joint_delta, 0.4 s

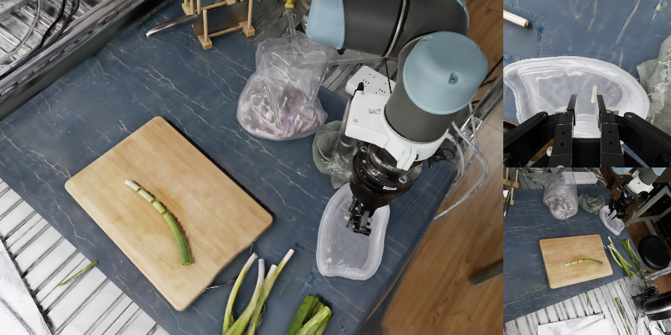R joints 24 -84 106 -112 -90 93, 424 303 50, 1 0 -100, -92 -39 -1, 26. Camera 793 317 754, -41 -27 -87, -60 80 4

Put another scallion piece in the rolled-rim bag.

R483480455565501482499
